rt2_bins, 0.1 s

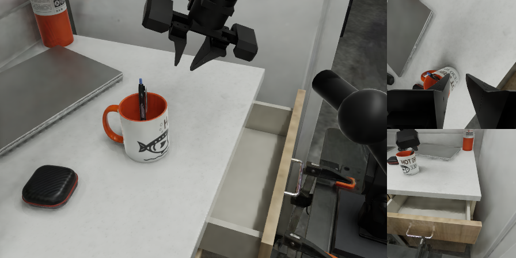R 388 -24 327, 40 0 -92, -84 -41 -37, 25. Camera 172 477 644, 28 -70 -65, -93 -37 0

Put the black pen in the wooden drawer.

0 141 142 128 115 126 156 165
